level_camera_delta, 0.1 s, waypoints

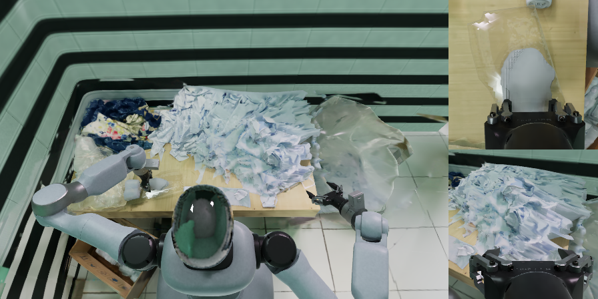R 390 1054 481, -33 58 75, 92 2 39, 102. L -387 1269 581, 0 100 -2, 1 -2 -100, 56. Camera 1306, 0 84 54, 100 0 0

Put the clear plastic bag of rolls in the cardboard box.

L486439488502502500474
